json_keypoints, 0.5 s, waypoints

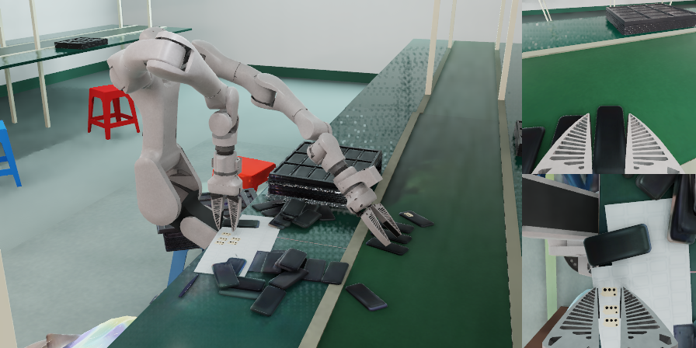R 300 -166 32, 0 0 -100, 100 3 0, 37. L 790 -77 34, 70 -23 -68, -31 -95 -1, 60. Camera 953 -1671 799, -32 88 -34, 94 34 0
{"right": {"points": [300.1, -166.5, 151.5, 271.2, -167.0, 31.6, 328.6, -165.5, 31.5]}, "left": {"points": [706.1, -49.7, 115.7, 776.9, -114.7, 33.5, 802.2, -38.6, 34.0]}}

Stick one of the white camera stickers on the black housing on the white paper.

{"right": {"points": [300.1, -166.6, 151.5, 271.1, -167.1, 31.6, 328.6, -165.6, 31.4]}, "left": {"points": [706.4, -49.6, 123.6, 777.2, -114.8, 41.4, 802.3, -38.6, 41.8]}}
